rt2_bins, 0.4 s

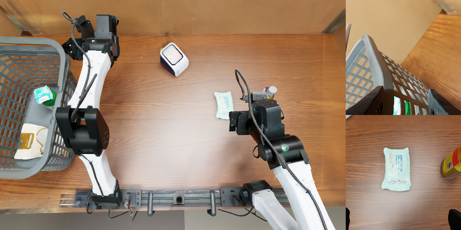R 267 -218 201, 63 0 -78, 0 -100 0, 92. L 500 381 261, 26 91 -31, 57 -41 -71, 40. Camera 29 34 896, 33 -1 -95, -2 -100 0

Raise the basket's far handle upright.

0 128 128 128 128 128 128 13 121 133 128 128 128 128 152
